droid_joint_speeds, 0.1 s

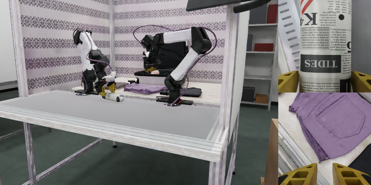R joints 75 50 45 -50 18 19, 112 -95 161, 44 44 -78, 75 -66 5, 16. L joints -117 67 28 -24 -7 -10, -101 74 35, -9 -45 -89, -96 29 -5, 60. Camera -1213 -687 312, 88 44 -20, 45 -89 0

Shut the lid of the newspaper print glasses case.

[-0.84, 0.06, 0.04, 0.22, -0.23, -0.23, 0.51, -0.01, -0.16, 0.18, -0.32, 0.01, -0.01, 0.42]
